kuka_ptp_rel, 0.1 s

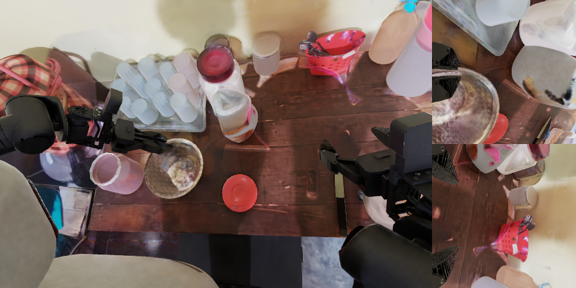R joints 19 -8 -28 -152 18 71 61, 370 -341 182, 76 21 -61, 26 -97 -1, 92. L joints 94 114 68 -112 75 28 -21, 377 126 83, 7 -67 -74, -86 -41 29, 5. Camera 149 -202 716, 33 26 -91, 9 -97 -24

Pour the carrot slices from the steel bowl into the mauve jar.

L: PTP_REL {A1 0.21, A2 0.04, A3 -0.09, A4 0.12, A5 -0.13, A6 -0.19, A7 0.03}
L: GRIP(0.0)
